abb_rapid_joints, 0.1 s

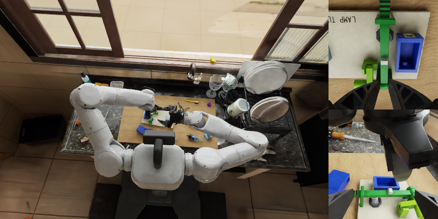R joints -25 -22 -2 -125 53 7 12, 349 11 135, 28 87 -40, 96 -24 14, 70. L joints 140 65 -132 -117 5 -11 -44, 396 77 111, 28 -4 -96, 11 99 -1, 20. Camera -178 -25 1209, 47 2 -88, 6 -100 1
T_ROB_R: MoveAbsJ [-24.9,-22.5,-2.2,-124.7,53.2,7.3,12.3], vmax, fine, tool0;
T_ROB_R: g_MoveTo 69.8;
T_ROB_L: MoveAbsJ [139.8,65.2,-132.4,-117.3,5.4,-10.6,-44.4], vmax, fine, tool0;
T_ROB_L: g_MoveTo 20.4;

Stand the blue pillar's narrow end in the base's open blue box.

T_ROB_R: MoveAbsJ [-25.7,-21.2,-2.7,-128.4,53.9,9.4,9.3], vmax, fine, tool0;
T_ROB_R: g_MoveTo 70.6;
T_ROB_L: g_MoveTo 19.7;
